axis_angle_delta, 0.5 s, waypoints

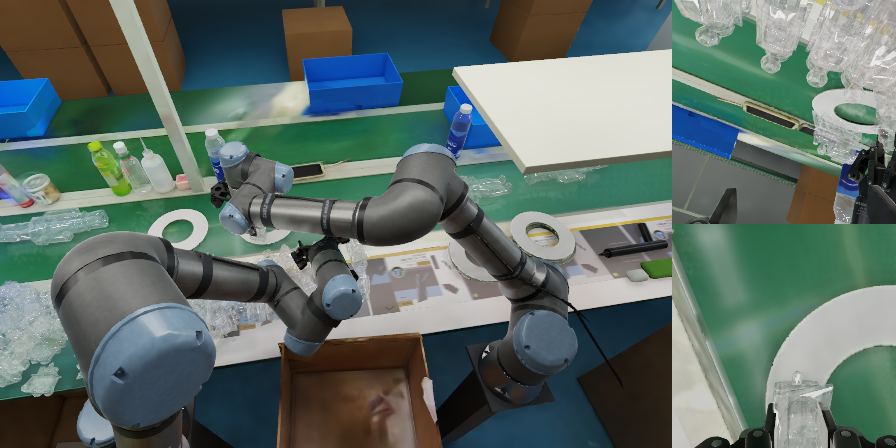R 535 191 51, -1 -1 -100, 94 -33 0, 30. L 369 9 199, 89 9 -46, -25 91 -32, 87. Camera -221 47 960, 63 -10 -77, -16 -99 0

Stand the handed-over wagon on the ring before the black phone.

right position: 0.0 0.0 0.0; gripper: 5.2
left position: 0.0 0.0 0.0; gripper: 8.8
